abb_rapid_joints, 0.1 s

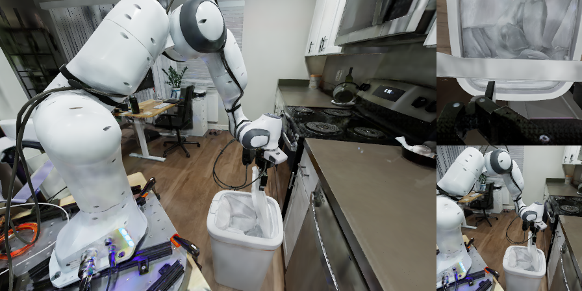R joints 9 45 -13 -114 22 156 28, 577 -50 -136, -2 0 -100, 74 67 -1, 86. Camera 35 -416 401, 54 70 -46, 79 -61 0
MoveAbsJ [9.4,45.3,-12.6,-114.0,22.5,156.2,27.5], vmax, fine, tool0;
g_MoveTo 86.4;

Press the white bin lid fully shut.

MoveAbsJ [12.1,42.4,-11.3,-121.8,25.0,162.4,29.7], vmax, fine, tool0;
g_MoveTo 86.8;
